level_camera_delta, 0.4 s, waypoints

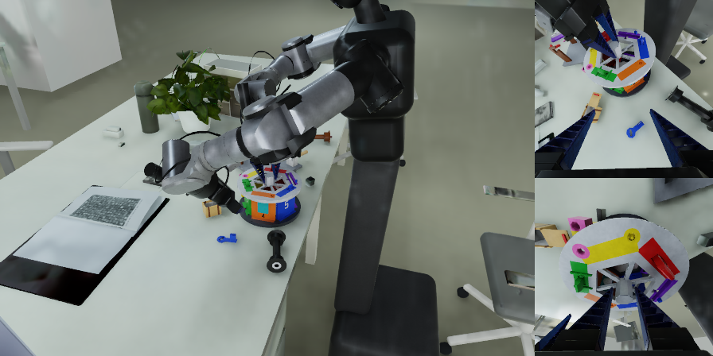R 5 714 1109, 12 97 -23, 87 1 49, 41. L -103 701 977, 44 69 58, 66 19 -73, 102. Camera 834, 0 54 84, 100 0 0

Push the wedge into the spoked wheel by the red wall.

R490450535504513499490 L500500500500500500501
